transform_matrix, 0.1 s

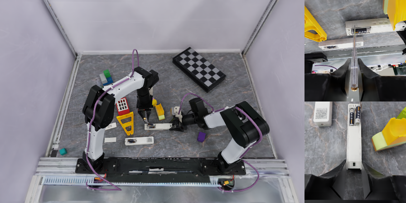R 210 -61 22, -2 90 -44, 100 2 0, 29. L 219 65 100, -31 -8 -95, -1 -100 9, 13. Camera -161 7 953, 49 3 -87, 1 -100 -3
right matrix: -0.010 1.000 -0.022 0.210 0.439 0.024 0.898 -0.061 0.899 -0.001 -0.439 0.022; gripper: 0.029
left matrix: 0.950 -0.012 -0.311 0.219 -0.040 -0.996 -0.084 0.065 -0.308 0.093 -0.947 0.100; gripper: 0.013

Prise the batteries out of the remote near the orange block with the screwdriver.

right matrix: 0.009 1.000 -0.015 0.212 0.450 0.009 0.893 -0.062 0.893 -0.015 -0.450 0.021; gripper: 0.018
left matrix: 0.962 0.000 -0.272 0.212 -0.030 -0.994 -0.106 0.061 -0.271 0.111 -0.956 0.110; gripper: 0.000
